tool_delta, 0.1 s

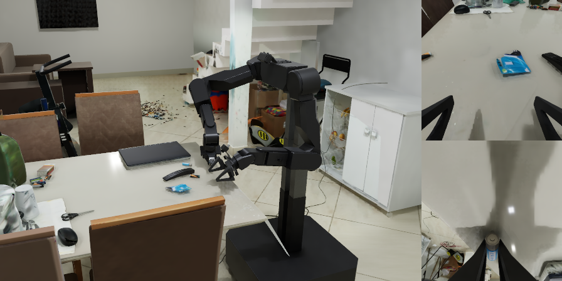R -4 800 1860, -3 94 34, -99 0 -11, 13. L 17 731 1569, -87 40 -28, -31 0 95, 99. Camera 813, 0 34 94, 100 0 0

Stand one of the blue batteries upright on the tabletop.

R499500496500500500487
